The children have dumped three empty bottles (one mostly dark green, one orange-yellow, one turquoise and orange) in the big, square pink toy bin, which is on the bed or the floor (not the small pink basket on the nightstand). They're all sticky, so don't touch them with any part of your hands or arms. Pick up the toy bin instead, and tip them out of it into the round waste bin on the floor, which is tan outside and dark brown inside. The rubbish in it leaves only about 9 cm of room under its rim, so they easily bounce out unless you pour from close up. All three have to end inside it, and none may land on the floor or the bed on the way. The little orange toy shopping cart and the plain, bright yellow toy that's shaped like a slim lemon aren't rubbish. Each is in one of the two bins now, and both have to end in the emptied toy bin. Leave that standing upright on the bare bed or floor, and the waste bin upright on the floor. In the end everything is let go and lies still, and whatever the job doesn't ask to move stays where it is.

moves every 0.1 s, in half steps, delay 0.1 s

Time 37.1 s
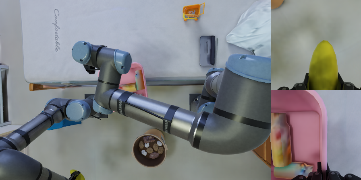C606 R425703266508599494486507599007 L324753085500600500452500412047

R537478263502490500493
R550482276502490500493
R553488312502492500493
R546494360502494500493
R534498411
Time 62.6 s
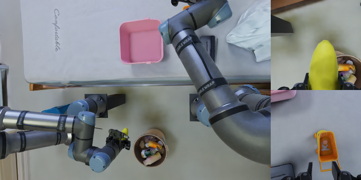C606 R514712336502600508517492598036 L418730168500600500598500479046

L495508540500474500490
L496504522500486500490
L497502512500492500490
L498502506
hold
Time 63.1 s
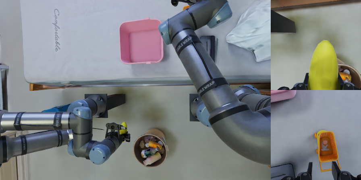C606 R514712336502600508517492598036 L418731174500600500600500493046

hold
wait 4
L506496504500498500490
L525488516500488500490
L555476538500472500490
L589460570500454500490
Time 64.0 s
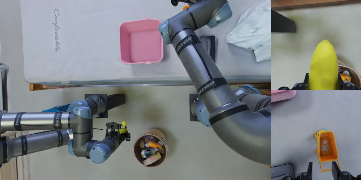C606 R514712336502600508517492598036 L418731175500600500600500495046

L620446606500434500490
L645434648500416500490
L658426693500402500490
L626442663500420500490
L623440700500412500490
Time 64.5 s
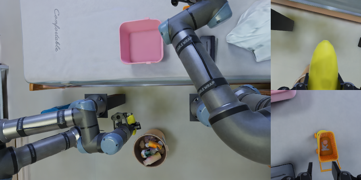C606 R514712336502600508517492598036 L436723192500600500595500530046

L613438736500404500490
L586452696500422500490
L577448739500412500490
L558450775500404500490
L540460726500422500490
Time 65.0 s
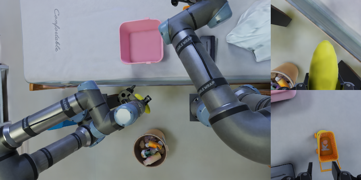C606 R514712336502600508517492598036 L452715223500600500573500569046

L521460759500414500490
L496462777500410500490
L490470723500430500490
L469472739500426500490
L451476736500426500490
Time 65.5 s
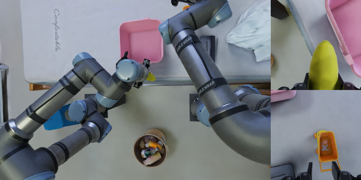C606 R514712336502600508517492598036 L455709261500600500536500593046

L439478733502428500490
L433482709502434500490
L441488661502450500490
L458492607500466500490
L474494562500480500490
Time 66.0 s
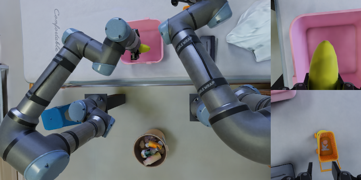C606 R514712336502600508517492598036 L447706292500600500502500600046

L486496533500490500490
L495498516
L499498508
L500498506
hold
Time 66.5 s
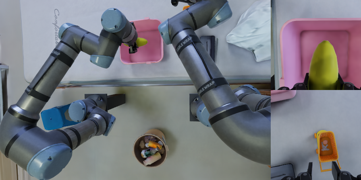C606 R514712336502600508517492598036 L444706298500600500496500600046

hold
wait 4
L502522502
L507574510
L513644517
L513710513
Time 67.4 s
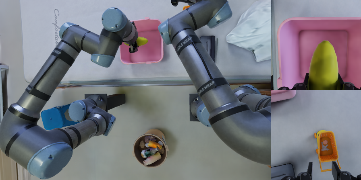C606 R514712336502600508517492598036 L445708299500600500496500600046

L508748503
L504702498
L497688484
L495646480
L495602482
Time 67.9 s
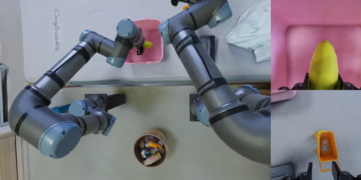C606 R514712336502600508517492598036 L446739301500600500496500600046

L497564486
L497536490
L500518494
L500508496
hold
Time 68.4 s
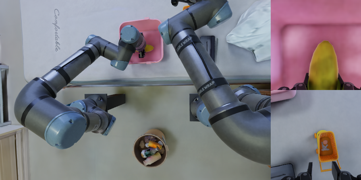C606 R514712336502600508517492598036 L446749299500600500496500600046

hold
L500494502
L500494502
L500494502
L500494504
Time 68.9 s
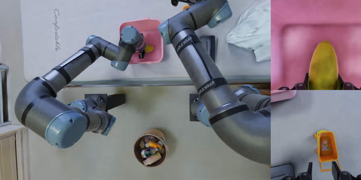C606 R514712336502600508517492598036 L446750298500600500496500600046

L500494504
L500496502
hold
hold
hold
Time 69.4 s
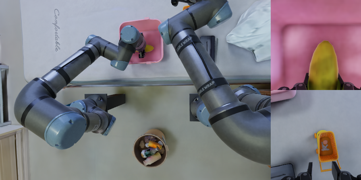C606 R514712336502600508517492598036 L446749299500600500496500600046

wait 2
L500502500500500500521
L500502500500500500521
L500502500500500500521
L500502498500500500521
L500502498500500500515
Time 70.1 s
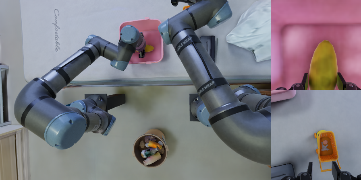C606 R514712336502600508517492598036 L446749299500600500496500600060

hold
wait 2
L494492506
L481470521
L459436545
L431390571
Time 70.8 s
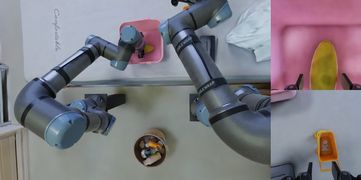C606 R514712336502600508517492598036 L445748299500600500496500600067

L400344591
L367302598
L387336576
L364310566
L343288547
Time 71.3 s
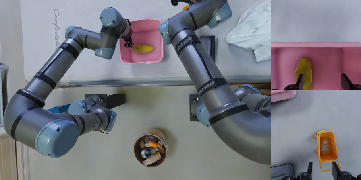C606 R514712336502600508517492598036 L431727311500600500496500600067

L370326533
L349298513
L337282488
L368324483
L361310460
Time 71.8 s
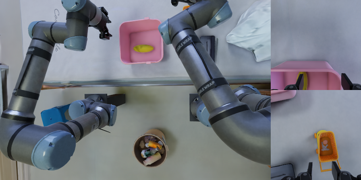C606 R514712336502600508517492598036 L409699316500600500496500600067

L363308436
L366304415
L377314403
L401342403
L430382419
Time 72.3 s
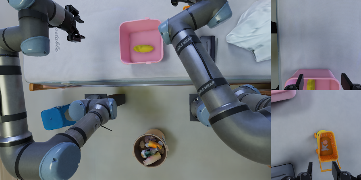C606 R514712336502600508517492598036 L388671307500600500496500600067

L456422445
L475454466
L489474483
L495486490
L498492496
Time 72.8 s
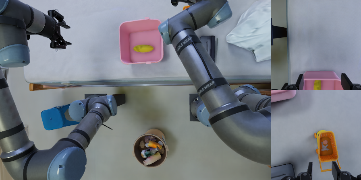C606 R514712336502600508517492598036 L381659299500600500496500600067

L498494498
L500494498
L500496500
hold
hold
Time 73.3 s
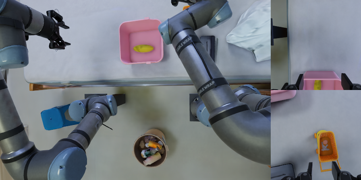C606 R514712336502600508517492598036 L381658298500600500496500600067

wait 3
R498518504
R499560510
R497612516
R501658516
R505676512
R506656506
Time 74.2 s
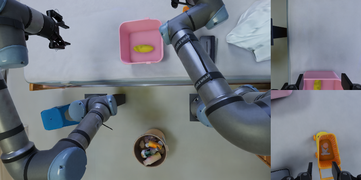C606 R513723338502600508517492598036 L381658298500600501496499600067

R506612500
R504570498
R502538498
R502518498
R500510500
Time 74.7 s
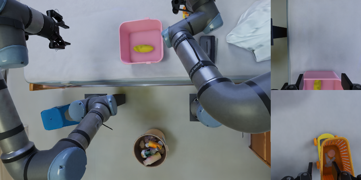C606 R514739338502600508517492598036 L381658298500600501496499600067

R500504500
hold
hold
hold
hold
R500496500500500500464
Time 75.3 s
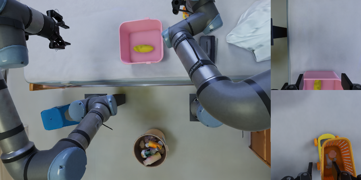C606 R514740338502600508517492598036 L381658298500600500496500600067

R500496500500500500464
R500496500500500500464
hold
R500498500502500500473
R500500500500500500489
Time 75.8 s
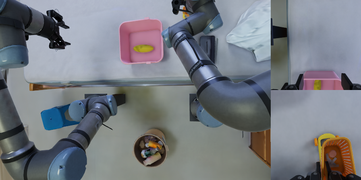C606 R514740338502600508517492598008 L381658298500600500496500600067

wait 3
R490488499
R459454491500498500496
R416402476500494500496
R372340455502492500496
R344288423502490500496
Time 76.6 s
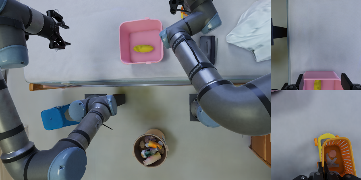C606 R510735337502600508516492598004 L381658298500600500496500600067

R373320431500492500496
R373296403500490500496
R385286378500490500496
R414328398500492500496
R427324383500490500496
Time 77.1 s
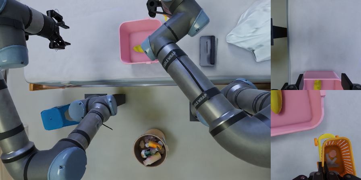C606 R490705325501600508512492599004 L381658298500600500496500600067

R448342385500492500496
R463368400500492500496
R477406425
R487442453
R494468474
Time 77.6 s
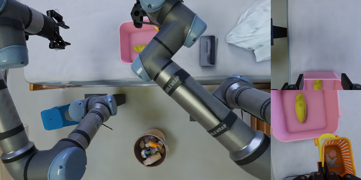C606 R481684310501600508507492599004 L381658298500600500496500600067

R497484488
R500492494
R500496498
hold
hold
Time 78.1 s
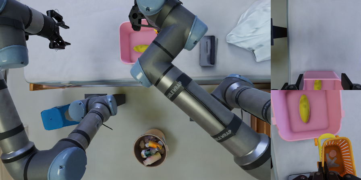C606 R481681307501600508507492599004 L381658298500600500496500600067

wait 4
R488514507
R461546517
R422592528
R380648535
R348698535500502500496
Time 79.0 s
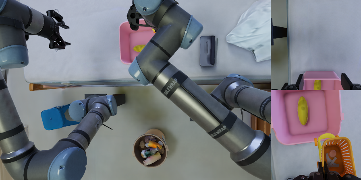C606 R477685309501600508507492599004 L381658298500600500496500600067

R375668525
R371694515
R376708503
R379720493
R393710484
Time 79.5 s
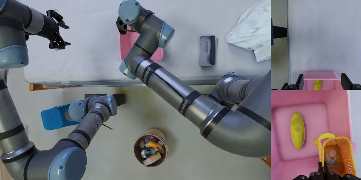C606 R457713314501600508508492599004 L381658298500600500496500600067

R420670480
R449616484
R471570488
R485536491
R494518494
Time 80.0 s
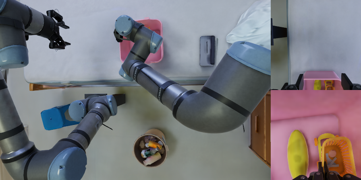C606 R445736312501600508508492599004 L381658298500600500496500600067

R498508496
R500504498
hold
hold
hold
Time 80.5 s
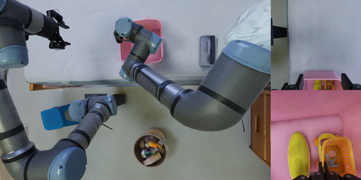C606 R445738311501600508508492599004 L381658298500600500496500600067

hold
R500496500500502500532
R500496500500502500532
R500496500500502500532
R498496500500500500532
R498484500500500500526
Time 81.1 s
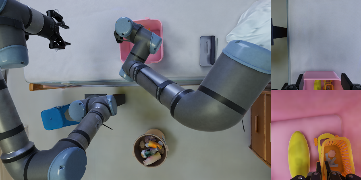C606 R445738311501600508508492599018 L381658298500600500496500600067

R498474498500500500509
R498464498
R500458496
R500454496
R500454496
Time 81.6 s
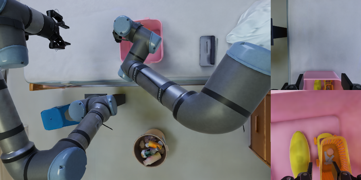C606 R445734311501600508509492599036 L381658298500600500496500600067

R500454496
R500454496
R500454494
R500454494
R498452494
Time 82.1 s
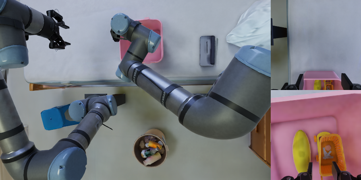C606 R445727310501600508509492599036 L381658298500600500496500600067

R498452496
R498452496
R500454496
R500454496500500500540
R500452494500500500540
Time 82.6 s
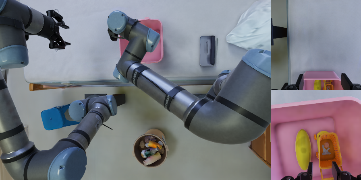C606 R445720310501600508509492599036 L381658298500600500496500600067

R500452494500500500540
R500452494500498500540
R498452496500498500540
R498452496500498500527
R498454496500500500512
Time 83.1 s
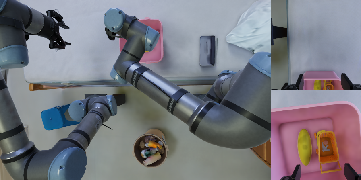C606 R445712309501600508508492599076 L381658298500600500496500600067

R500466496500500500512
R500478498500500500508
R500488498
R500494500
hold
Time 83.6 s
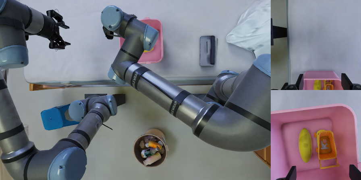C606 R445707309501600508508492599087 L381658298500600500496500600067

hold
hold
hold
hold
hold
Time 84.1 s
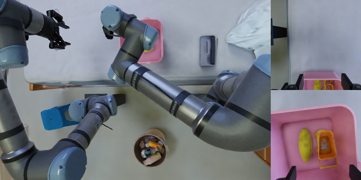C606 R445707309501600508508492599087 L381658298500600500496500600067

hold
hold
hold
hold
hold
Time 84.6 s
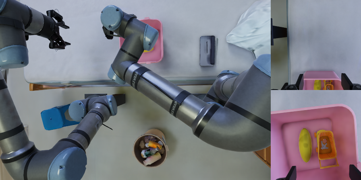C606 R445707309501600508508492599087 L381658298500600500496500600067

hold
hold
hold
hold
hold
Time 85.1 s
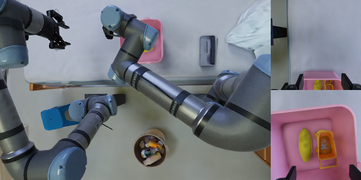C606 R444707309501600508508492599087 L381658298500600500496500600067

done
